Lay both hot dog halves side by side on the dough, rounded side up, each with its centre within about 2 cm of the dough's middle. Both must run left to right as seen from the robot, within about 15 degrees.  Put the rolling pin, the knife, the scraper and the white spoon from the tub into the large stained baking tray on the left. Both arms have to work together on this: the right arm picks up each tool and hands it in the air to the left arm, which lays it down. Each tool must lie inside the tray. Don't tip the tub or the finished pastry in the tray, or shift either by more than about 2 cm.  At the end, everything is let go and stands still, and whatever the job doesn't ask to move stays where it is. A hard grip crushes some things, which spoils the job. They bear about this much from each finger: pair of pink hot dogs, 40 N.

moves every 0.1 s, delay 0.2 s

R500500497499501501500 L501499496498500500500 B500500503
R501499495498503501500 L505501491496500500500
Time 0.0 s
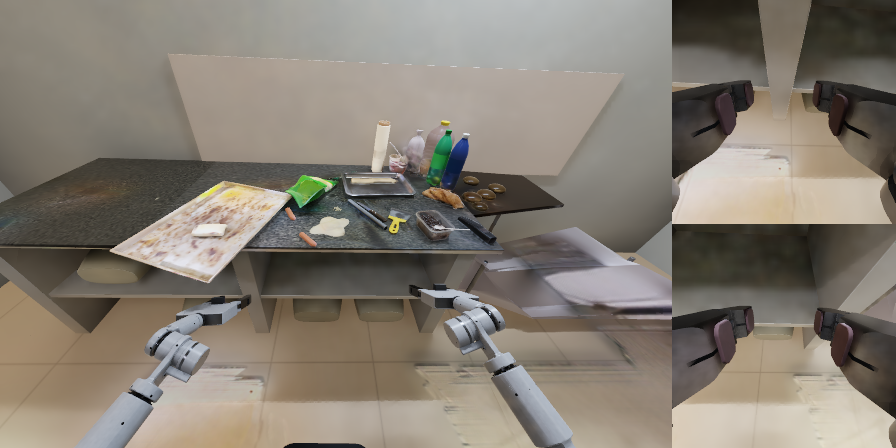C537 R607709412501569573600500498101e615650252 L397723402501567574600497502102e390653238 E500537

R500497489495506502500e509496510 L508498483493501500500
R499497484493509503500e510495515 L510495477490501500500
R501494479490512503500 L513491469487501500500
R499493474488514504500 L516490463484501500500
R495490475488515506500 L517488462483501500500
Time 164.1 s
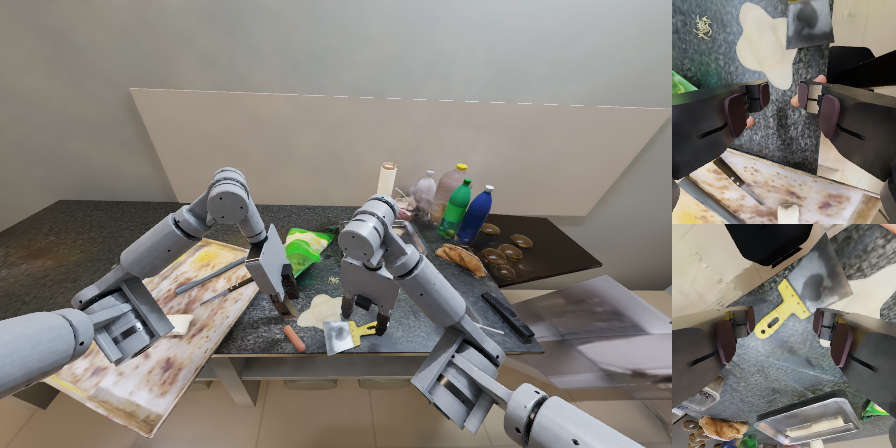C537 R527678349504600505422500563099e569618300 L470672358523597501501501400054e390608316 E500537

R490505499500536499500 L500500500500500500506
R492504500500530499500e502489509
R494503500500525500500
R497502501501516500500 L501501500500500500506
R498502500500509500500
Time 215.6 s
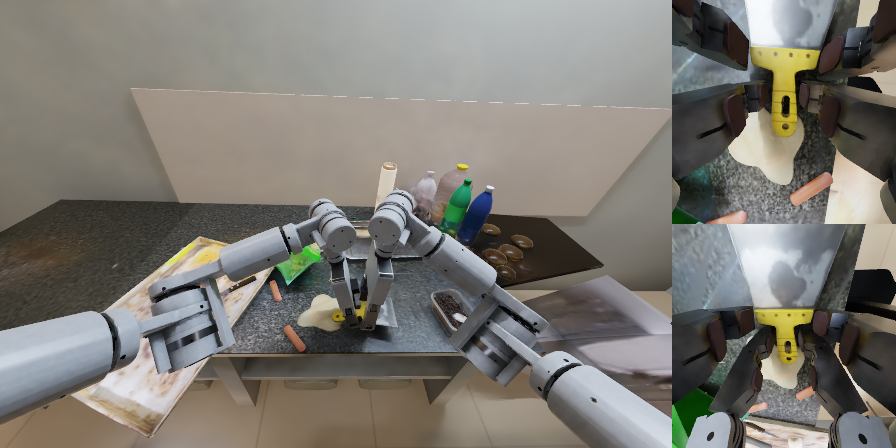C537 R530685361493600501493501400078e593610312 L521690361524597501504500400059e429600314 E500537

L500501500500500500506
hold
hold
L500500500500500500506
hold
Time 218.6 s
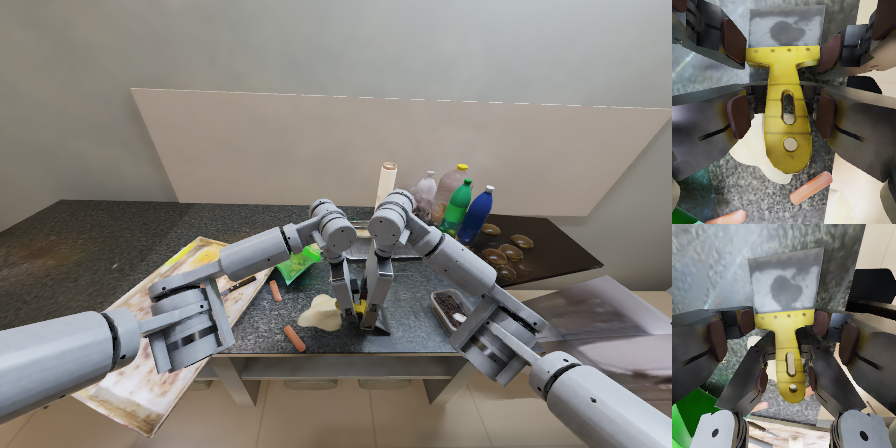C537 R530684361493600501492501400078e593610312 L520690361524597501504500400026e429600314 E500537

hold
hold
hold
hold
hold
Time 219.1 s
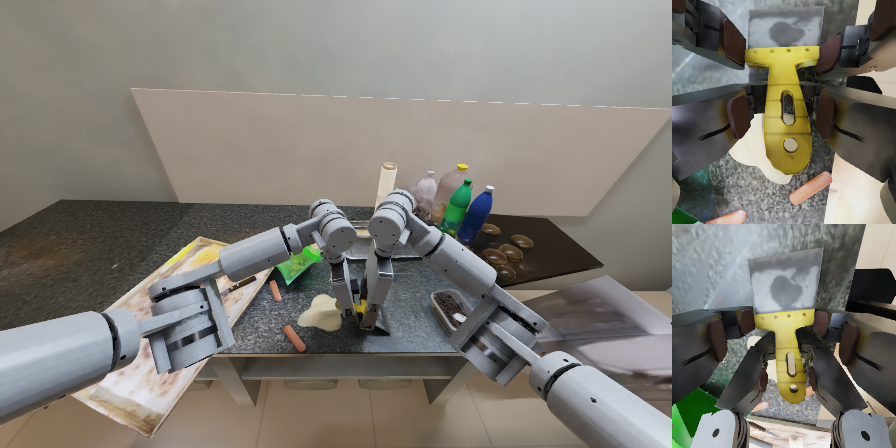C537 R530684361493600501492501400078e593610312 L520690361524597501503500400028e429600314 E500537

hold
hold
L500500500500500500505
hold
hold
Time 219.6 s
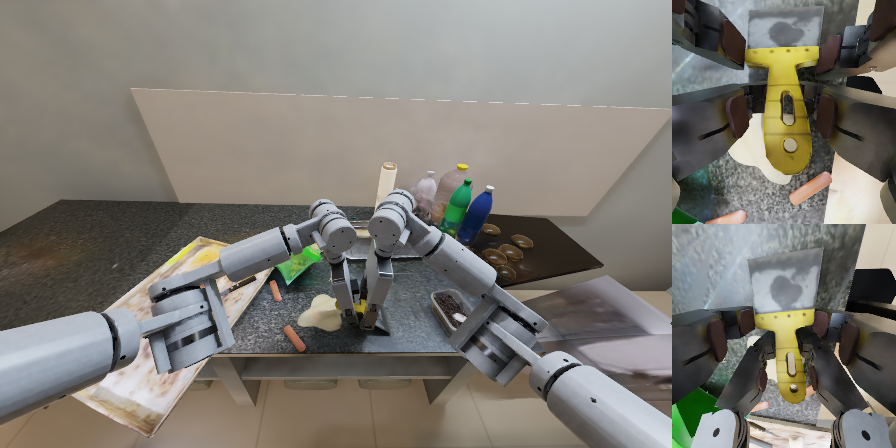C537 R530684361493600501492501400078e593610312 L520690360524597501503500400027e429600314 E500537

hold
hold
hold
hold
hold
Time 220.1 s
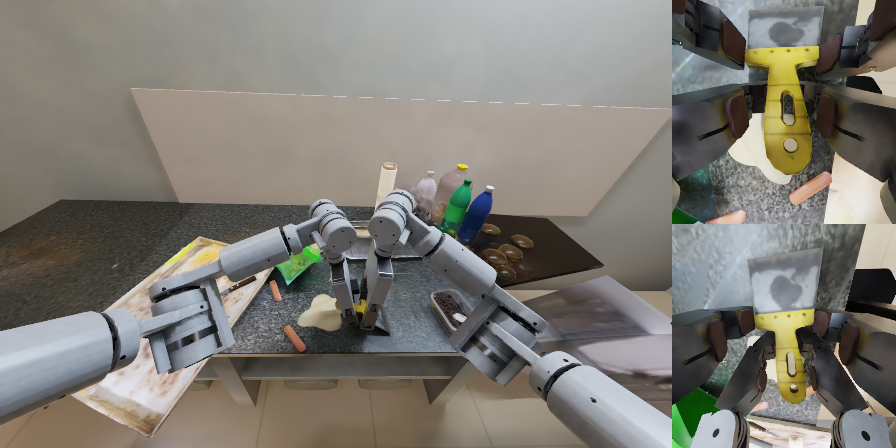C537 R530684361493600501492501400078e593610312 L520690360524597501503500400027e429600314 E500537

hold
hold
hold
hold
hold
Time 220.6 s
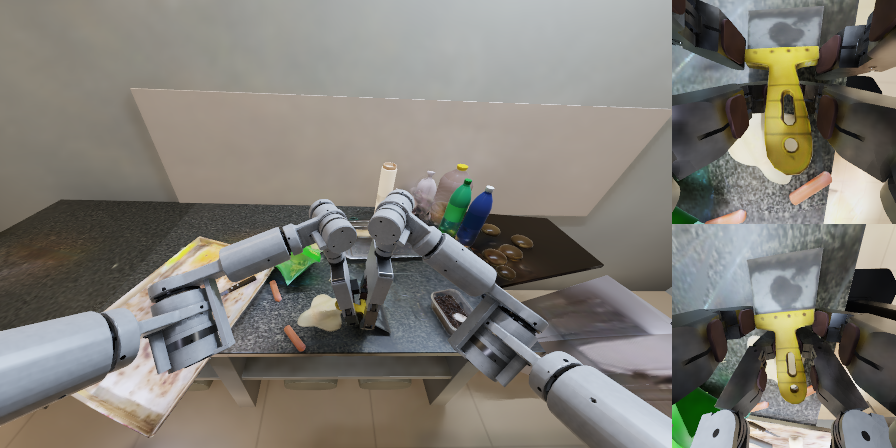C537 R530684361493600501492501400078e593610312 L520690360524597501503500400027e429600314 E500537

hold
L500500500500500500505
hold
hold
hold
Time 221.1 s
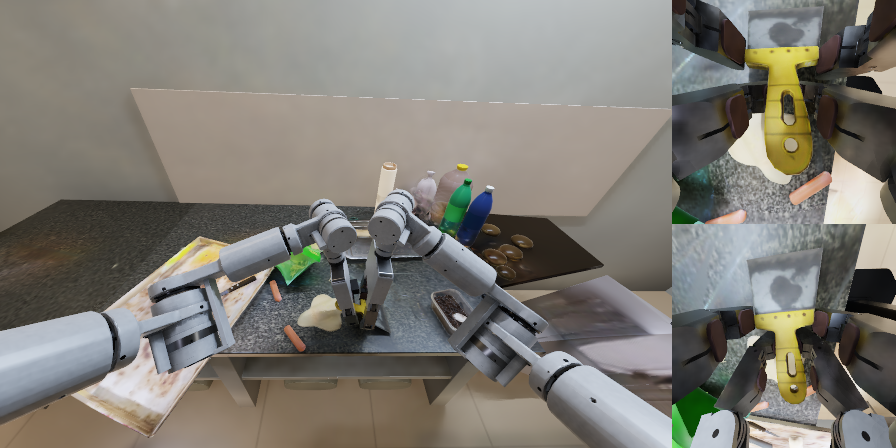C537 R530684361493600501492501400078e593610312 L520690360524597501503500400026e429600314 E500537

hold
L500501500500500500505
hold
hold
hold
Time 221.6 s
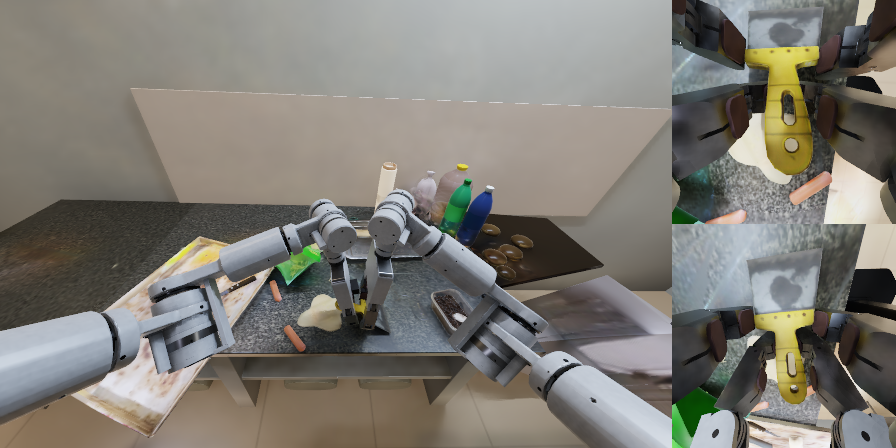C537 R530684361493600501492501400078e593610312 L520690361524597501503500400026e429600314 E500537

hold
L500501500500500500505
hold
hold
hold
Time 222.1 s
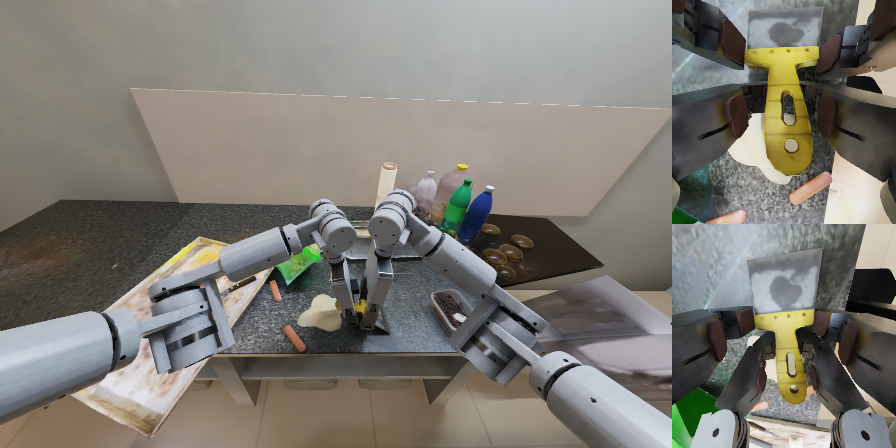C537 R530684361493600501492501400078e593610312 L520690361524597501503500400023e429600314 E500537

hold
hold
hold
hold
hold
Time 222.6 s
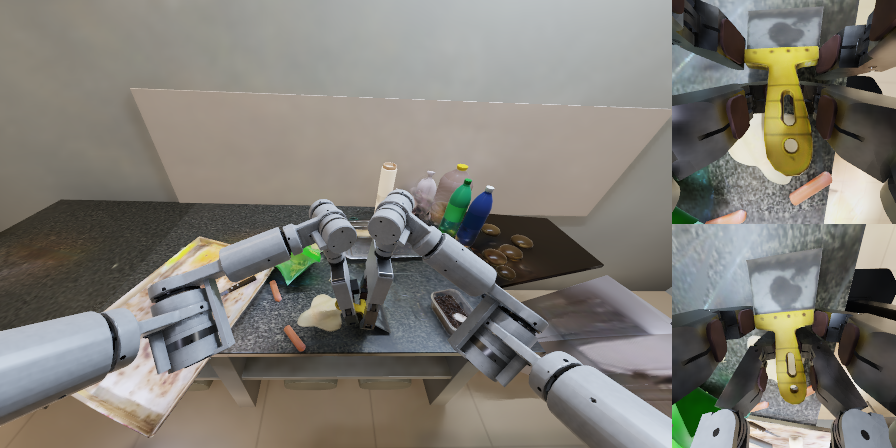C537 R530684361493600501492501400078e593610312 L520690361524597501503500400023e429600314 E500537

hold
hold
hold
hold
hold
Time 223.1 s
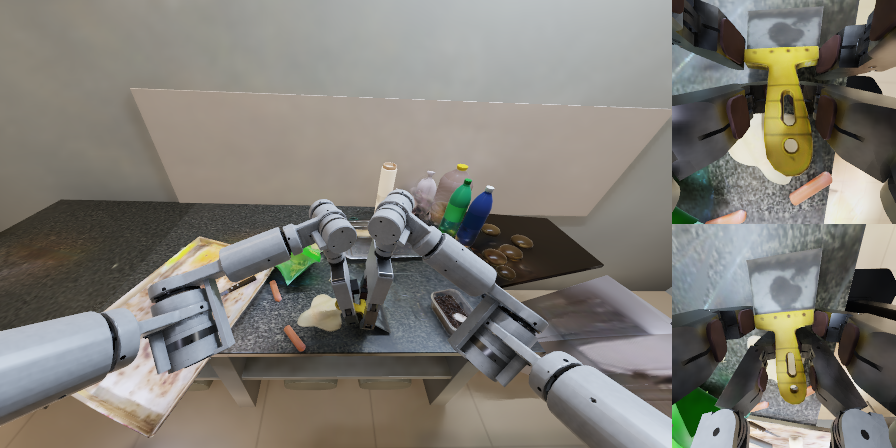C537 R530684361493600501492501400078e593610312 L520690361524597501503500400023e429600314 E500537

hold
hold
hold
hold
hold
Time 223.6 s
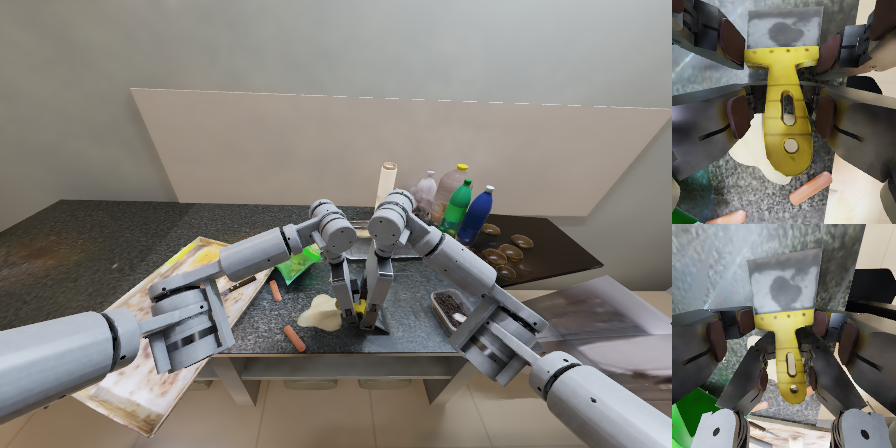C537 R530684361493600501492501400078e593610312 L520690360524597501503500400023e429600314 E500537

hold
hold
hold
hold
hold
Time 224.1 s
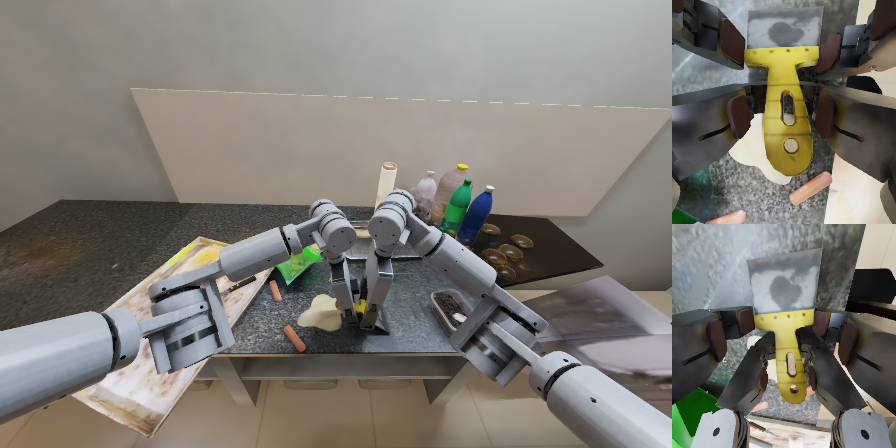C537 R530684361493600501492501400078e593610312 L520690360524597501503500400023e429600314 E500537

hold
hold
hold
hold
hold
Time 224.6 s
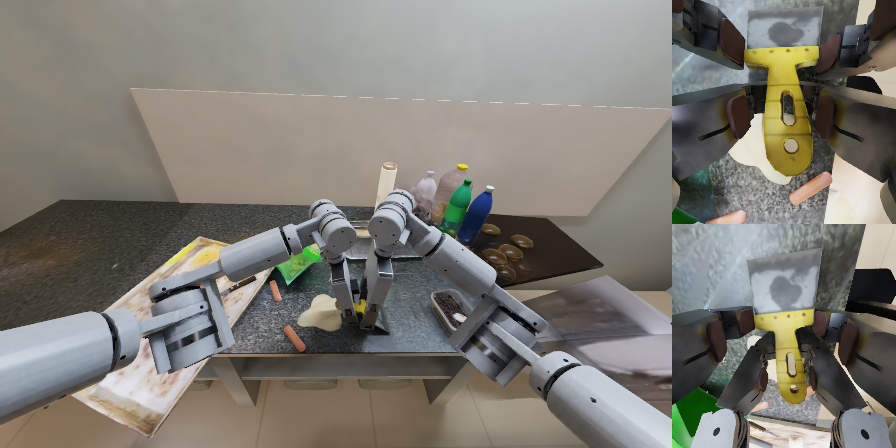C537 R530684361493600501492501400078e593610312 L520690360524597501503500400023e429600314 E500537

hold
hold
hold
hold
hold
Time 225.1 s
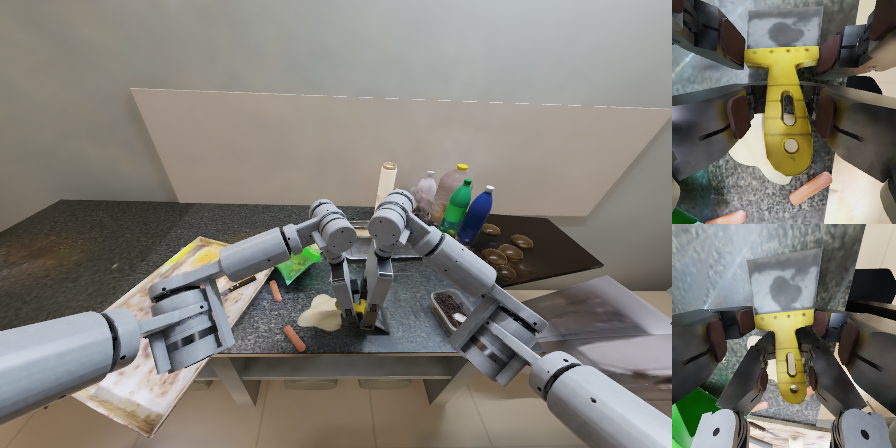C537 R530684361493600501492501400078e593610312 L520690360524597501503500400024e429600314 E500537

hold
hold
hold
hold
hold
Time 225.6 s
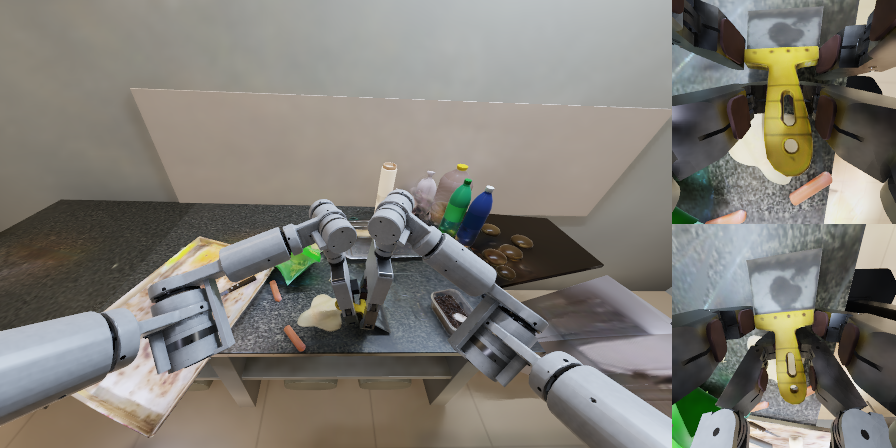C537 R530684361493600501492501400078e593610312 L520690361524597501503500400024e429600314 E500537

hold
hold
hold
hold
hold
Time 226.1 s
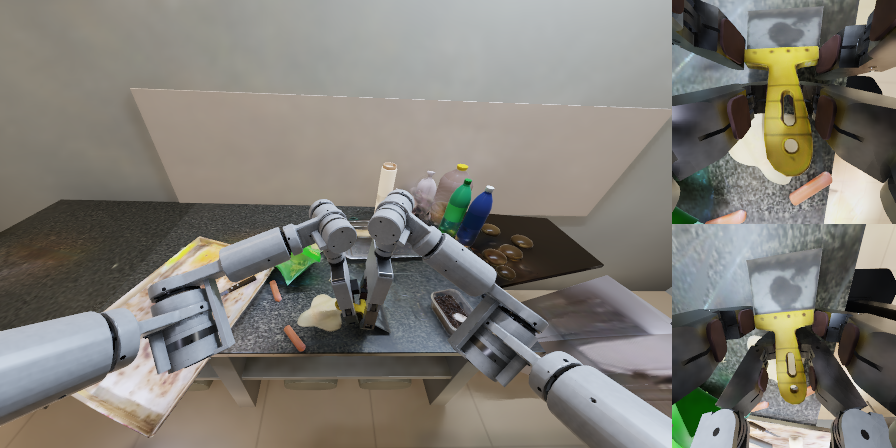C537 R530684361493600501492501400078e593610312 L520690361524597501503500400025e429600314 E500537

hold
hold
hold
hold
hold
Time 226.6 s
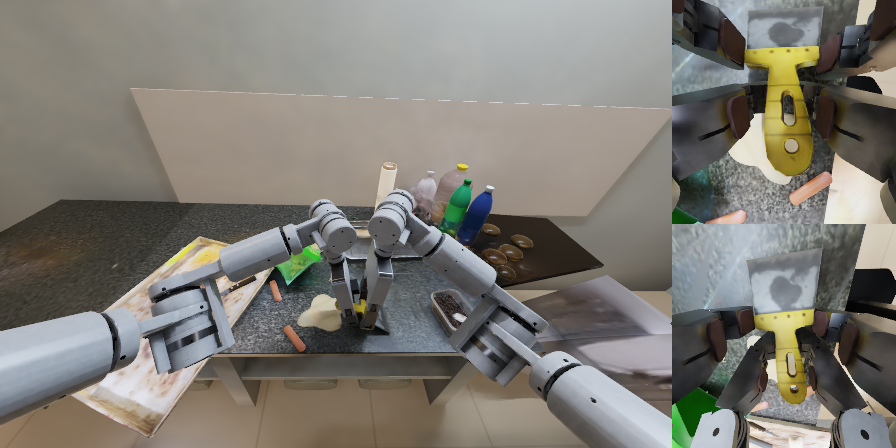C537 R530684361493600501492501400078e593610312 L520690361524597501503500400025e429600314 E500537

hold
hold
hold
hold
hold
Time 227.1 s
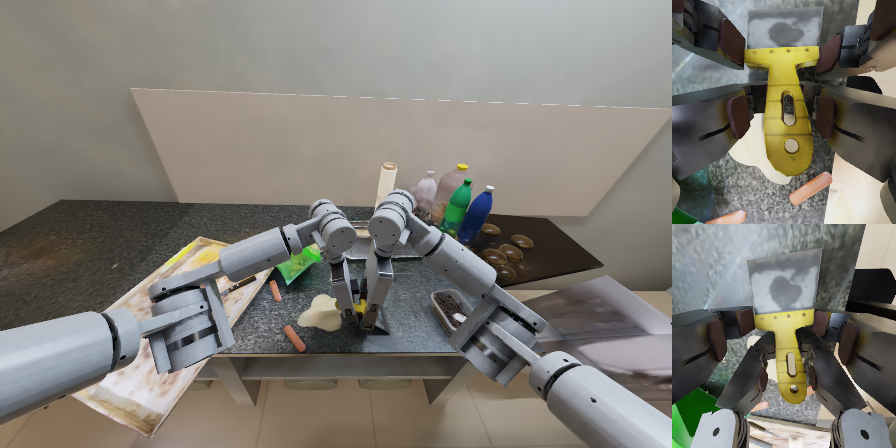C537 R530684361493600501492501400078e593610312 L520690361524597501503500400024e429600314 E500537

hold
hold
hold
hold
hold
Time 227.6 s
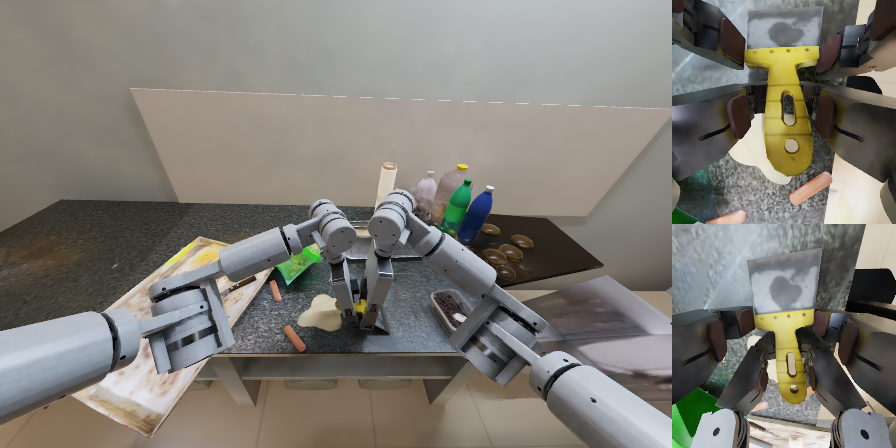C537 R530684361493600501492501400078e593610312 L520690361524597501503500400024e429600314 E500537

hold
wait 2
L498497500500500500540
L496493499500500500540
L495491499500500500520
L495492499499500500505
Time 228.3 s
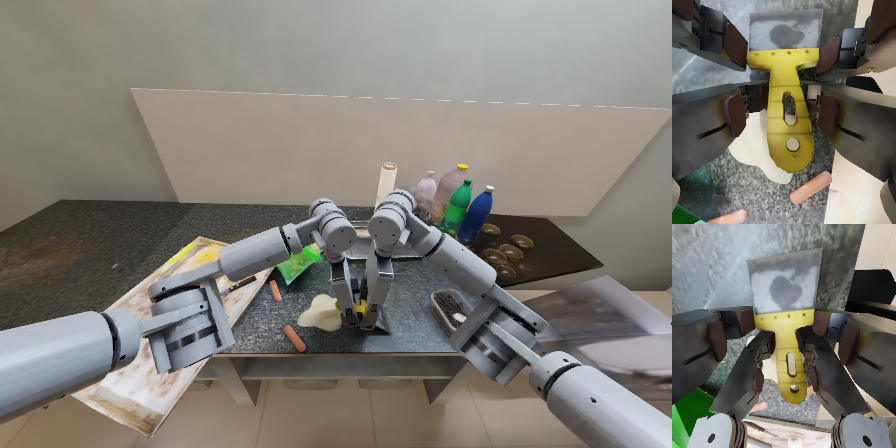C537 R530684361494600501493501400078e593610312 L520688361524597502503501400065e428599314 E500537

R502503500500500502500 L497496500
R504505500500500503500 L499499501500500500505
R508507500500500504500e511516492
R508508500500500505500e512518490
R507509499500501505500 L500500500500500500506
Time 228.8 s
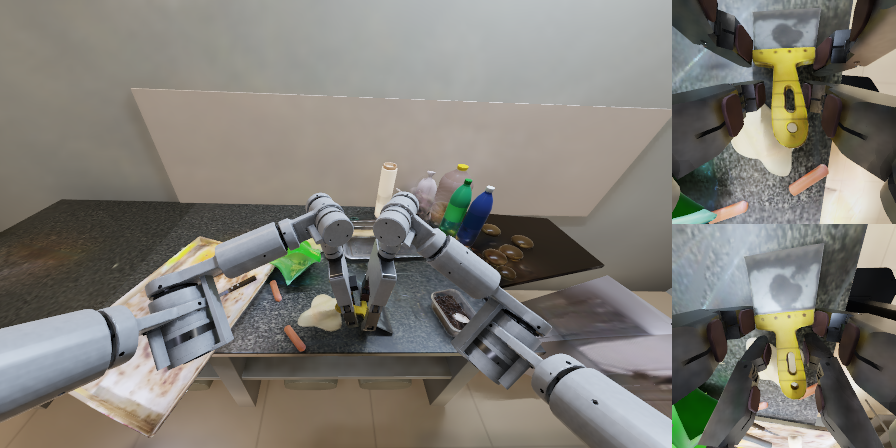C537 R531686361490599501493501400078e596613310 L519686361524597501504500400067e427599315 E500537

R508509499500501505500
R509509500500500505500
R509509500501500505500
R508508500501501504500
R507507499500501503500e507512490
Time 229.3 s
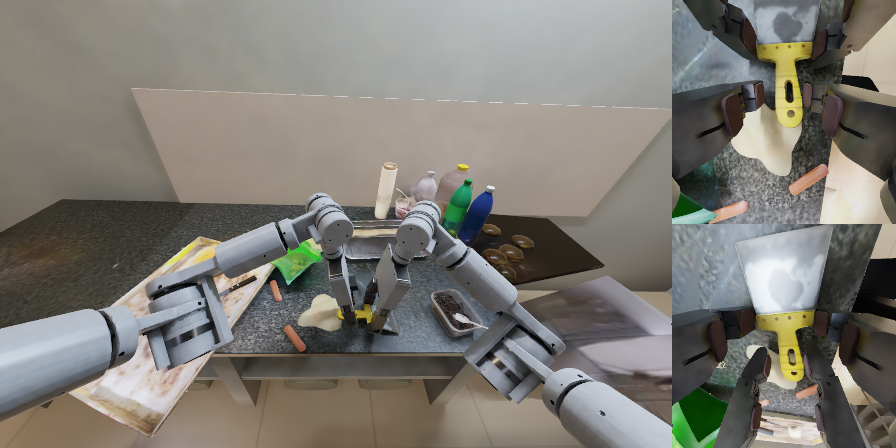C537 R535690361480598502492500400078e603620306 L519686360524597501504500400067e427599315 E500537

R504504500e501508494
R500502499
hold
hold
hold
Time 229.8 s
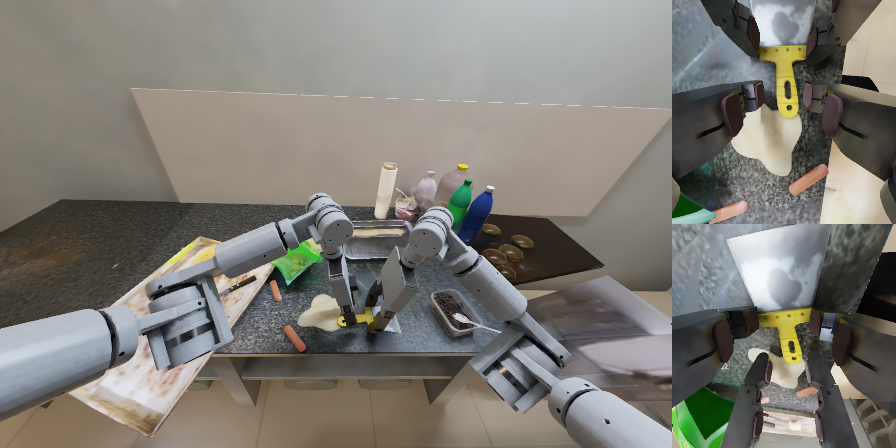C537 R537691362477597503492501400077e607624303 L519686360524597501504500400070e427599315 E500537

L500501500500500500505
hold
hold
L500500500500500500505
hold
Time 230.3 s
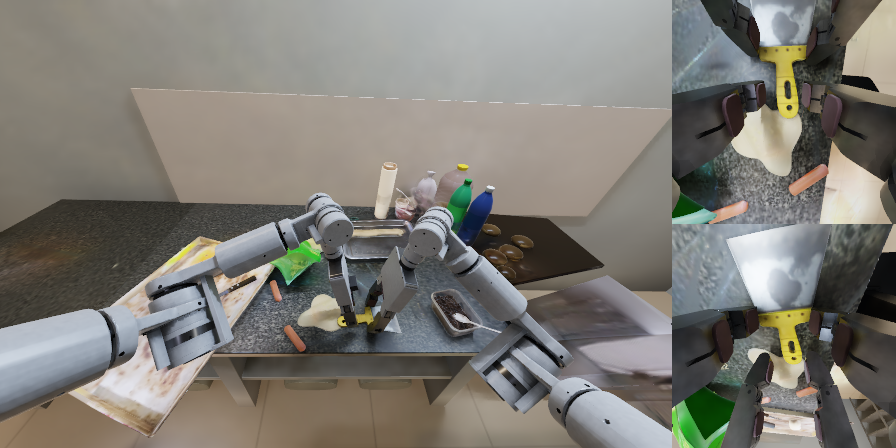C537 R537691362477597503492501400077e607624303 L519686360524597501504500400071e427599315 E500537

hold
hold
hold
hold
hold
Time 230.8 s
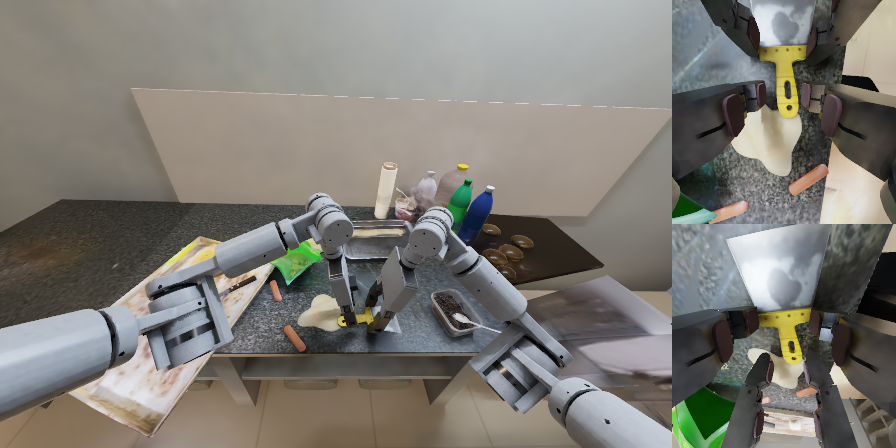C537 R537691362477597503492501400077e607624303 L519686360524597501504500400072e427599315 E500537

hold
L500501500500500500505
hold
hold
hold
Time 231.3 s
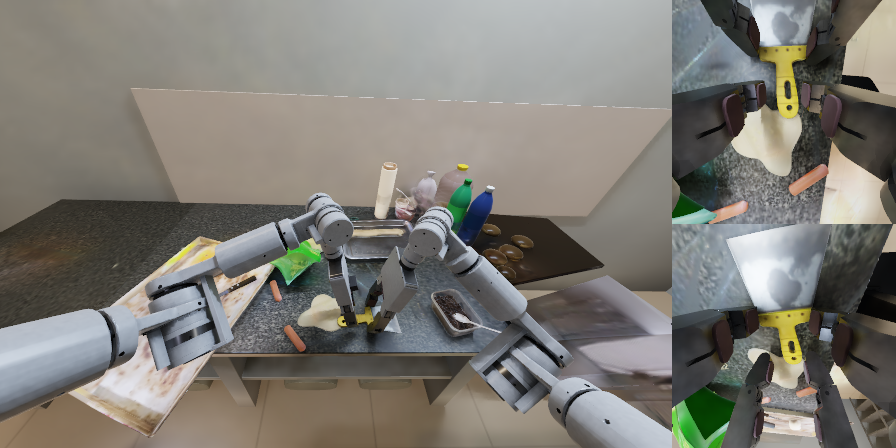C537 R537691362477597503492501400077e607624303 L519686360524597501504500400069e427599315 E500537

hold
L500500500500500500505
hold
hold
L500500500500500500506
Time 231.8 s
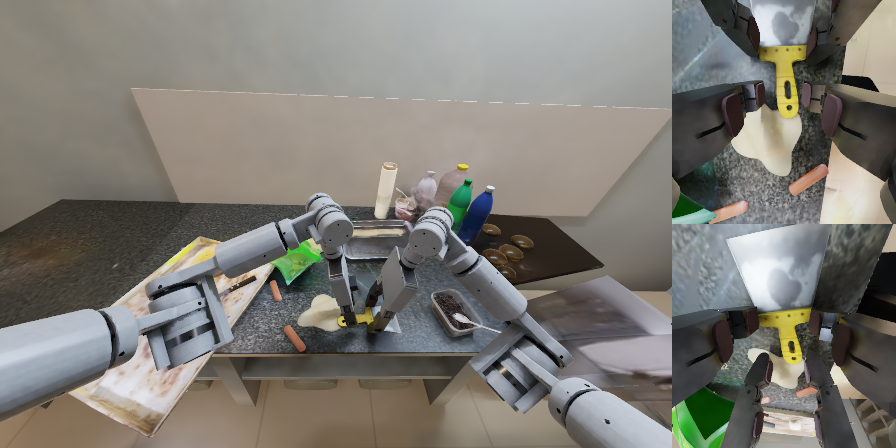C537 R537691362477597503492501400077e607624303 L519686360524597501504500400066e427599315 E500537

hold
hold
hold
hold
hold
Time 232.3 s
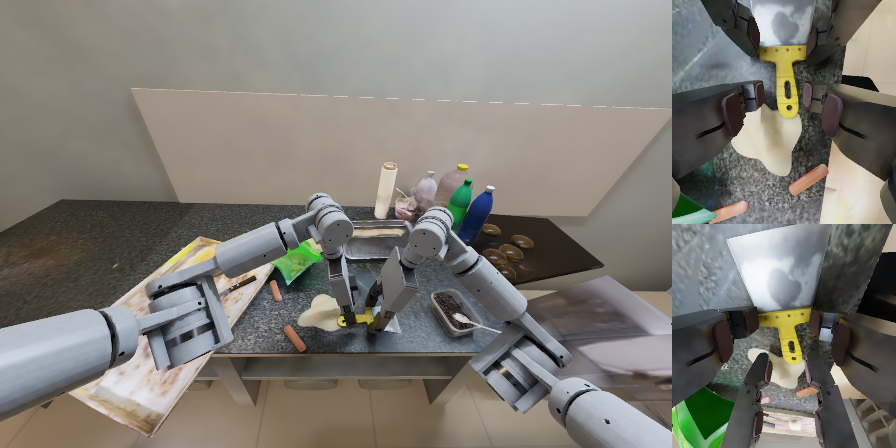C537 R537691362477597503492501400077e607624303 L519686360524597501504500400066e427599315 E500537

hold
hold
L500501500500500500506
hold
hold
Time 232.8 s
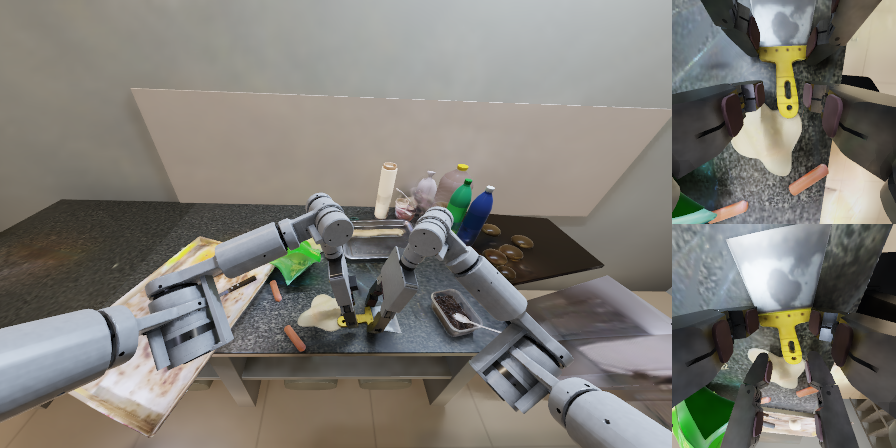C537 R537691362477597503492501400077e607624303 L519686360524597501504500400068e427599315 E500537

hold
hold
hold
hold
hold
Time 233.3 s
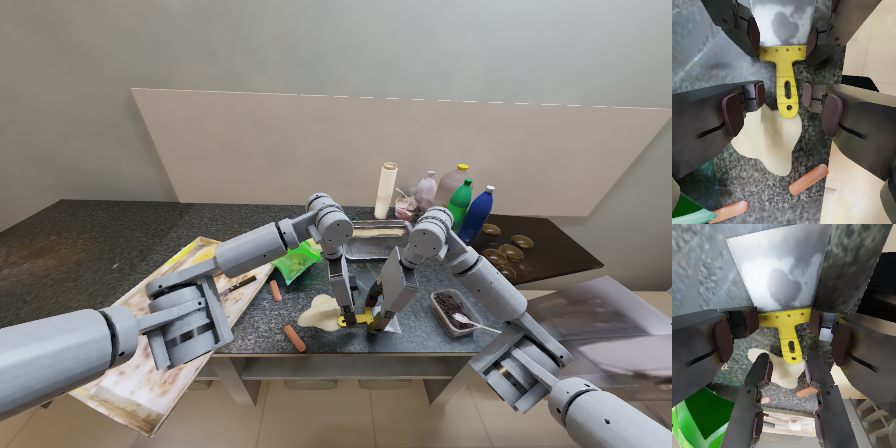C537 R537691362477597503492501400077e607624303 L519686360524597501504500400071e427599315 E500537

hold
hold
hold
L500500500500500500506
hold
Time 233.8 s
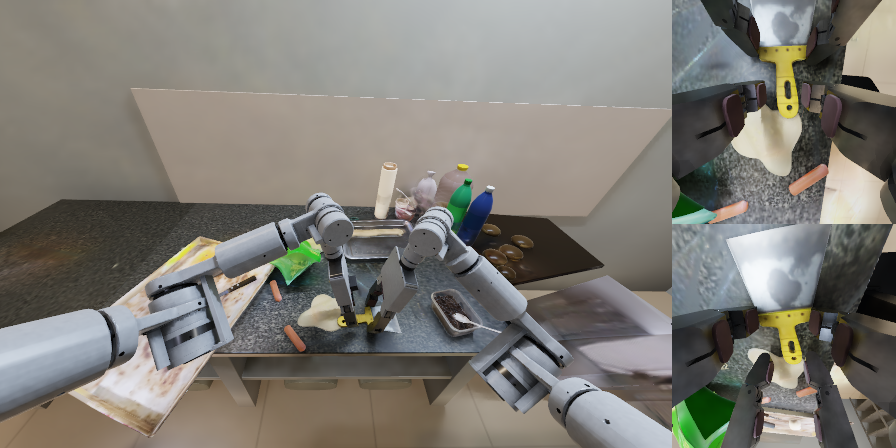C537 R537691362477597503492501400077e607624303 L519686360524597501504500400072e427599315 E500537

hold
hold
hold
hold
hold
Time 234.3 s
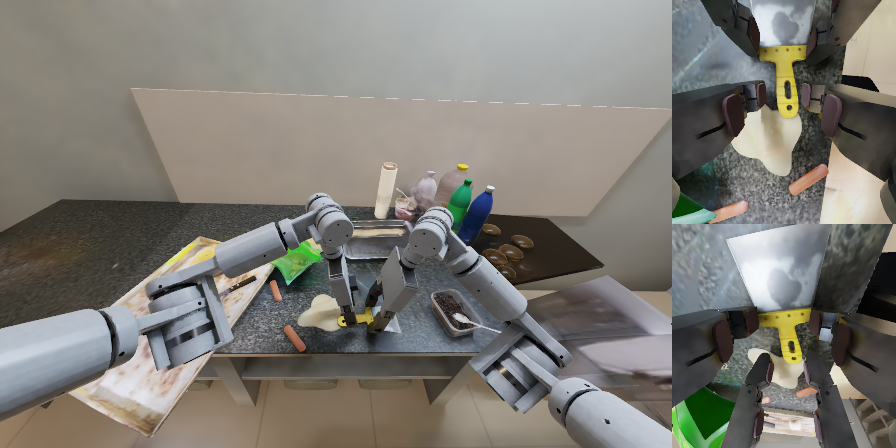C537 R537691362477597503492501400077e607624303 L519686360524597501504500400072e427599315 E500537

hold
L500501500500500500505
hold
hold
L500500500500500500506
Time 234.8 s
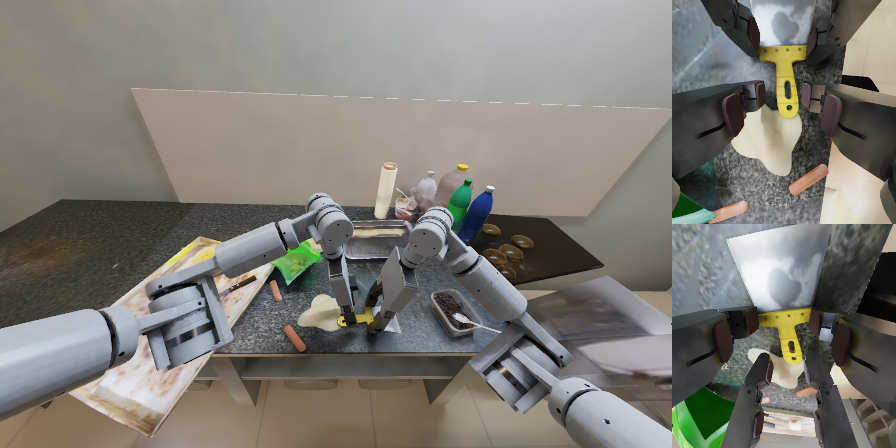C537 R537691362477597503492501400077e607624303 L519686360524597501504500400067e427599315 E500537

hold
hold
hold
hold
hold
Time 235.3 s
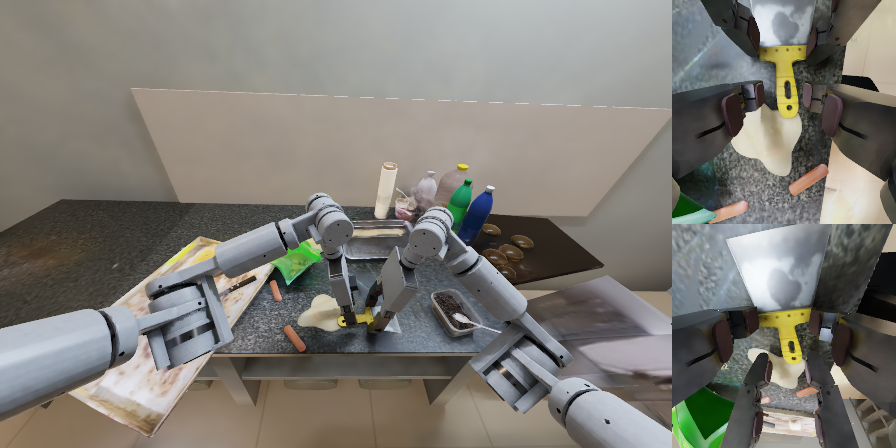C537 R537691362477597503492501400077e607624303 L519686360524597501504500400066e427599315 E500537

hold
hold
L500500500500500500505
hold
hold
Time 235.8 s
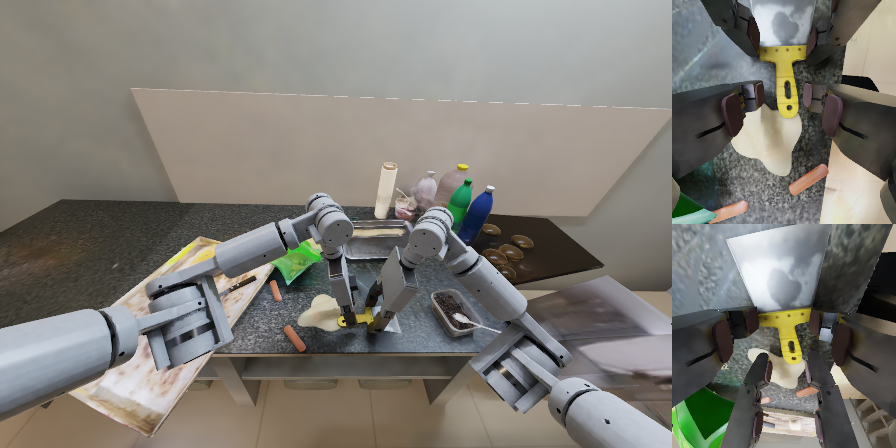C537 R537691362477597503492501400077e607624303 L519686360524597501504500400067e427599315 E500537

hold
hold
L500501500500500500505
hold
R501498500
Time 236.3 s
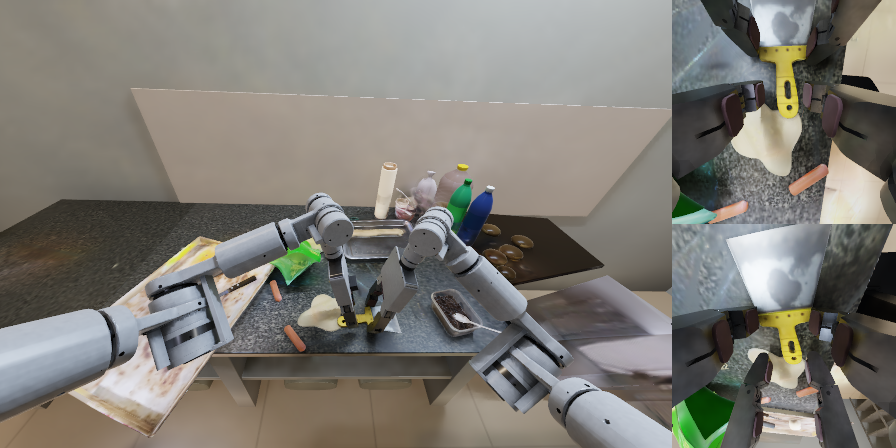C537 R537691362477597503492501400077e607624303 L519686360524597501504500400070e427599315 E500537

R501496500 L500500500500500500505
R500494500
R500493500
R500496500
hold
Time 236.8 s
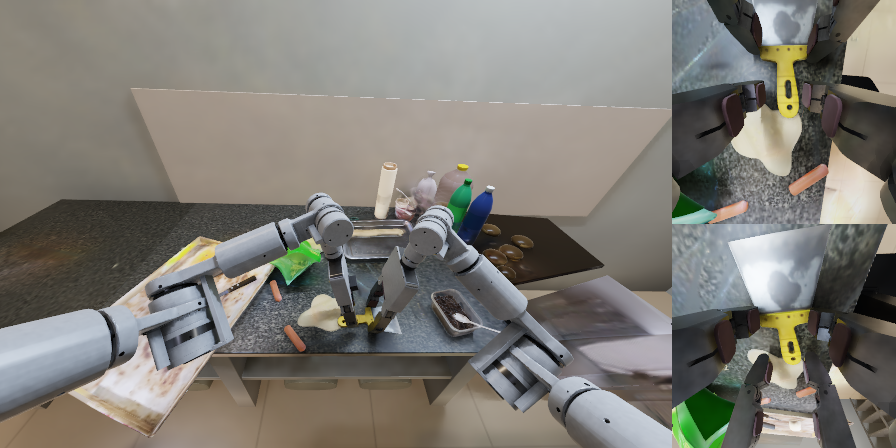C537 R538690361478597502492500400077e606623303 L519686360524597501504500400071e427599315 E500537

L500501500500500500505
hold
hold
L500500500500500500505
hold
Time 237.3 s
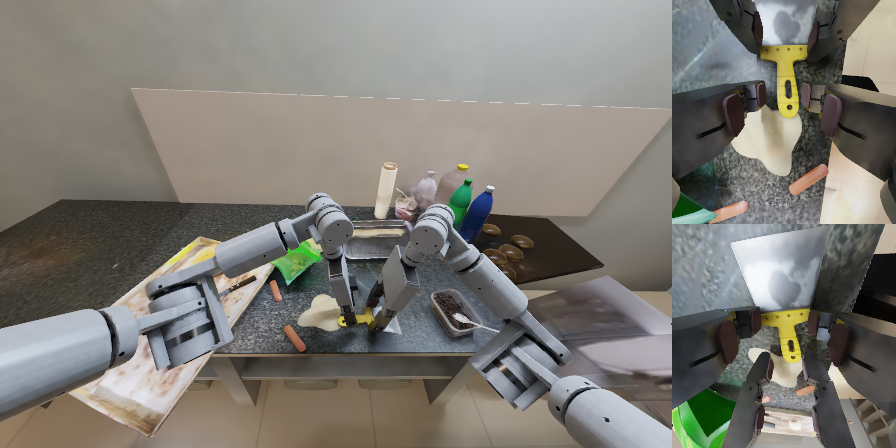C537 R538690361478597502492500400077e606623304 L519686360524597501504500400072e427599315 E500537

R499500500500496501524
R497500501500492501524
R498500501500491501509
R497500501500491501500 L500500500500500500505
R499501500500496501500
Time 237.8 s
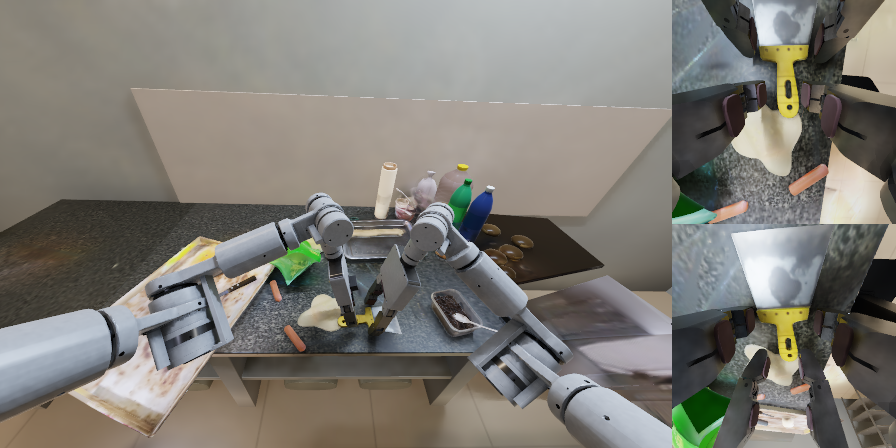C537 R536689361476597500501500400100e606622304 L519686360524597501504500400071e427599315 E500537

Re496503498
Re496503499 L500501500500500500505
hold
hold
L500500500500500500505
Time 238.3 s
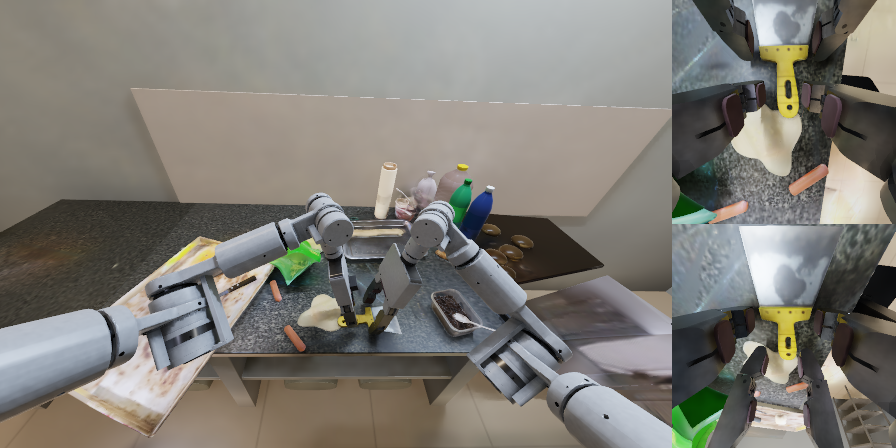C537 R536689362475597500504501400100e606622305 L519686360524597501504500400067e427599315 E500537

hold
hold
hold
hold
L500500500500500500505
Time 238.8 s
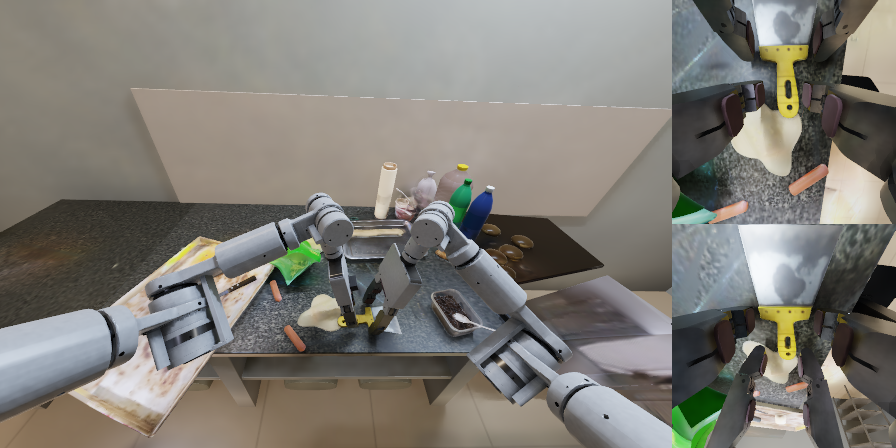C537 R536689361475597499504501400100e606622305 L519686360524597501504500400066e427599315 E500537

hold
hold
L500501500500500500506
hold
hold
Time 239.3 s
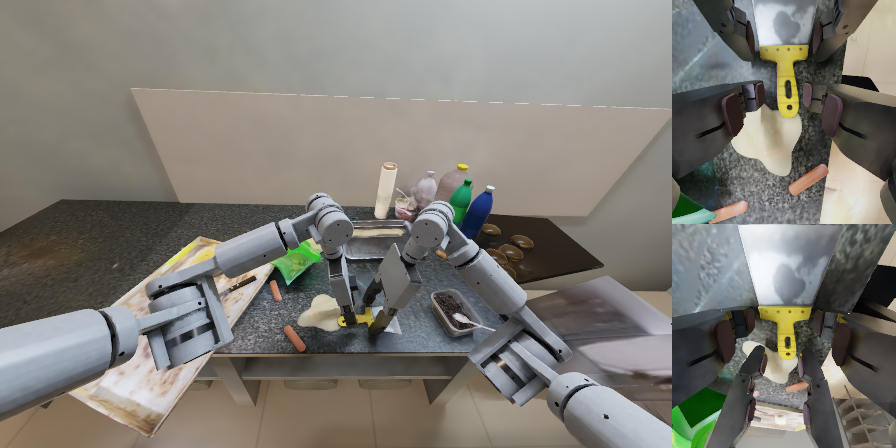C537 R536689361475597499504501400100e606622305 L519686360524597501504500400067e427599315 E500537

hold
hold
hold
hold
hold
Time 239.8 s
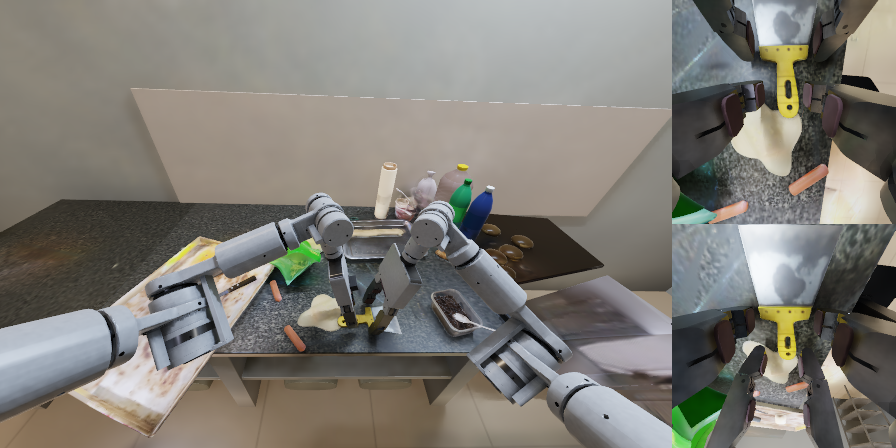C537 R536689361475597499505501400100e606622305 L519686360524597501504500400070e427599315 E500537

L500500500500500500506
hold
hold
L500501500500500500505
hold
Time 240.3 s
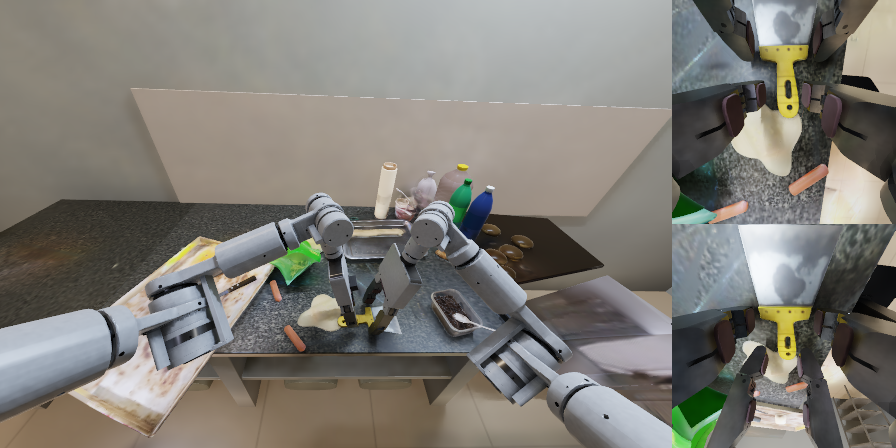C537 R536689361475597499505501400100e606622305 L519686360524597501504500400072e427599315 E500537

hold
hold
hold
hold
hold
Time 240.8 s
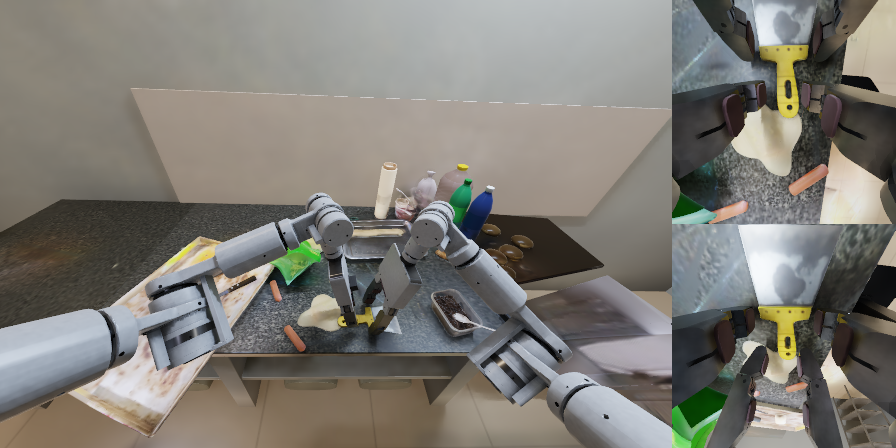C537 R536689361475597499505501400100e606622305 L519686360524597501504500400071e427599315 E500537

hold
L500500499500500500506
hold
hold
L500500500500500500505
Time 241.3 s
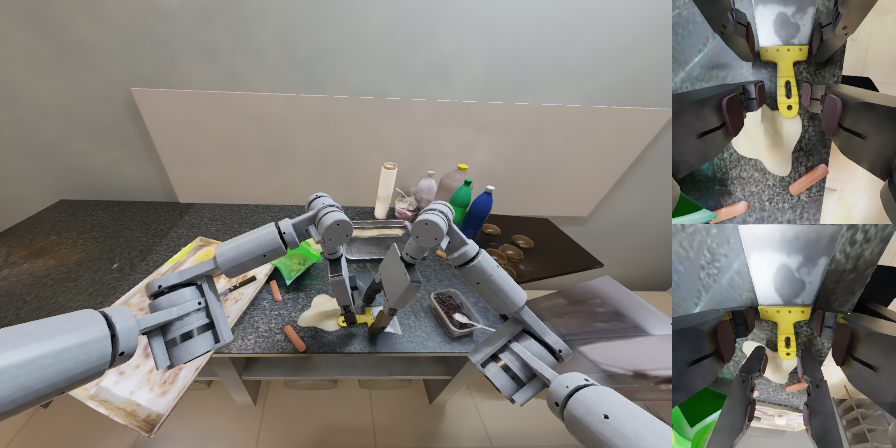C537 R536689361475597499505501400100e606622305 L519685360524597501504500400067e427599315 E500537

hold
hold
hold
hold
hold
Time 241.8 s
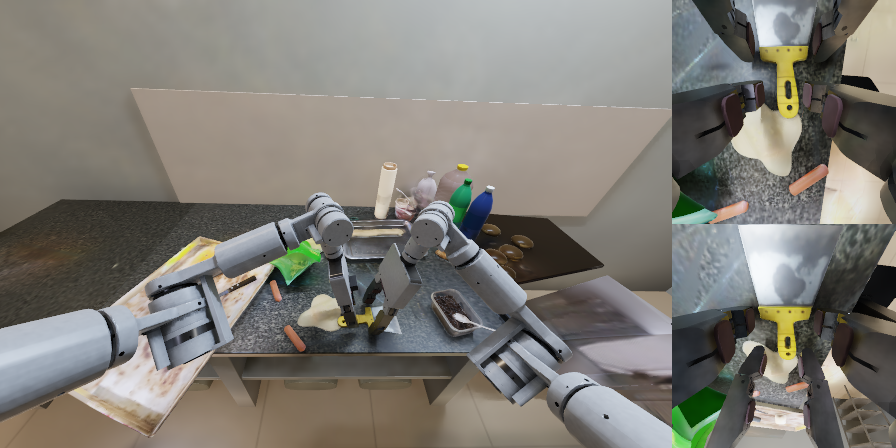C537 R536689361475597499505501400100e606622305 L519685360524597501504500400066e427599315 E500537

hold
hold
L500501500500500500506
hold
hold
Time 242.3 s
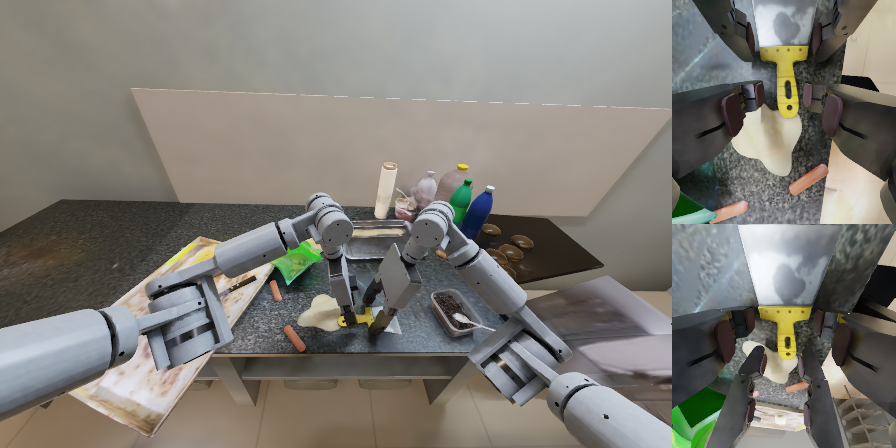C537 R536689361475597499505501400100e606622305 L519685360524597501504500400068e427599315 E500537

hold
hold
R500503500
R500505499
R500506499
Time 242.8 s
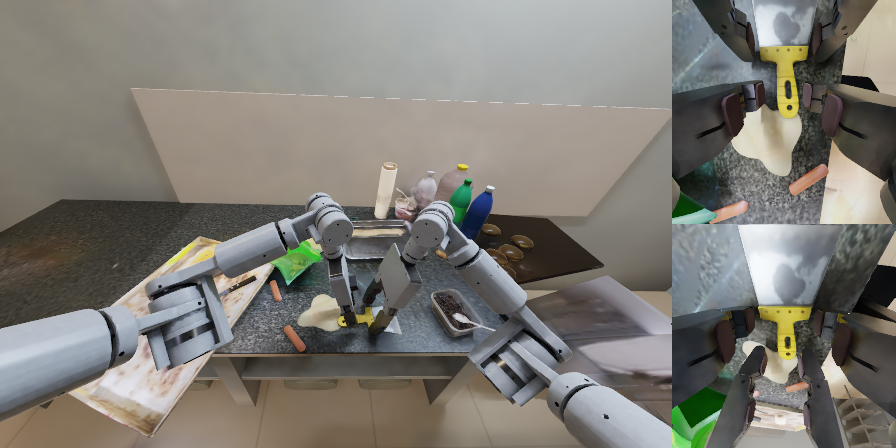C537 R536689361475597499505500400100e606622304 L519685360524597501504500400071e427599315 E500537

R500505500 L500500500500500500505
R500504500
R500504500
R500503500e495503498 L500500500500500500506
Re495503498
